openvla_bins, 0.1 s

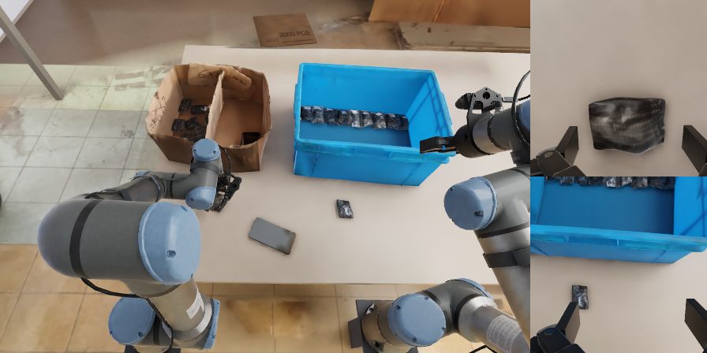R 443 -67 769, -2 8 100, 100 0 2, 88. L -175 87 1114, -2 53 85, -45 75 -48, 87. Camera 1022, 2 -53 -85

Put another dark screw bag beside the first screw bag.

128 128 128 128 128 128 255 128 129 129 128 128 128 254
